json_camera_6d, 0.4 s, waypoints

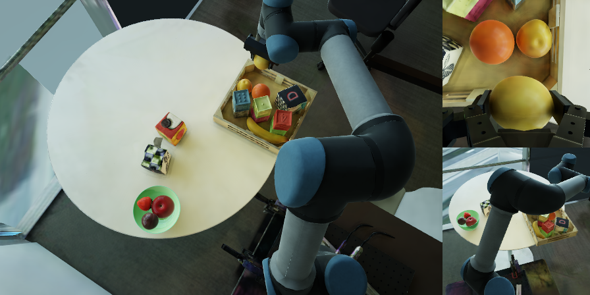R 146 -307 964, 0 28 96, -86 -50 14, 58. Camera 983, 1 -28 -96
{"arm": {"position": [0.146, -0.307, 0.964], "rotation": [-0.515, 0.821, -0.245, -0.857, -0.495, 0.143], "gripper": 0.058}}

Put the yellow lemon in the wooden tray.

{"arm": {"position": [0.146, -0.291, 1.015], "rotation": [-0.514, 0.822, -0.245, -0.857, -0.494, 0.143], "gripper": 0.018}}
